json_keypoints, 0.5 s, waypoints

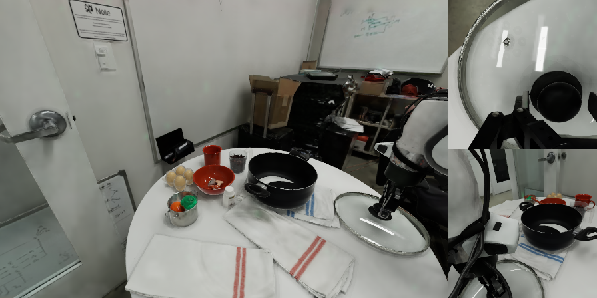R 364 -212 51, 1 0 -100, 4 100 0, 63. Camera 515 431 480, 51 -72 -46, -81 -58 1
{"arm": {"points": [363.2, -211.8, 171.3, 362.2, -253.1, 51.2, 365.8, -170.5, 51.3]}}

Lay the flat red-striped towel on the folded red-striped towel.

{"arm": {"points": [387.4, -182.8, 230.1, 387.6, -229.7, 110.1, 387.2, -135.9, 110.1]}}
